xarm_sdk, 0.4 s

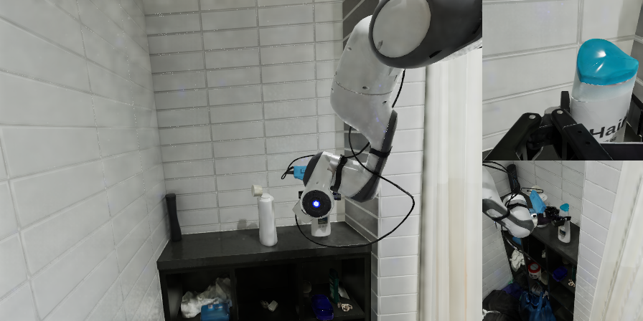R 720 -208 475, 67 -71 -20, -73 -68 -1, 54. Camera 79 439 738, 89 -44 -13, -45 -89 -7
arm.set_servo_cartesian([720.4, -207.7, 474.6, -177.3, -78.6, -49.5])
arm.set_gripper_position(524)

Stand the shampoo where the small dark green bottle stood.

arm.set_servo_cartesian([727.7, -152.9, 473.4, -178.9, -80.0, -55.9])
arm.set_gripper_position(136)
